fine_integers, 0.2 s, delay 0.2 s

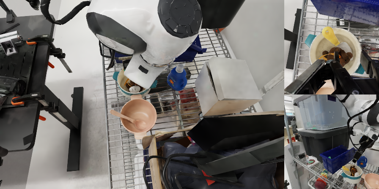R 710 -63 125, -13 38 -91, 98 20 -6, 42. Camera 689 -403 611, 2 45 -89, 100 -6 0
71021,-6270,12465,-17601,-21384,-3074,4193

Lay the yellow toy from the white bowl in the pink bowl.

67924,-4663,13234,-14095,-25005,-4663,4222
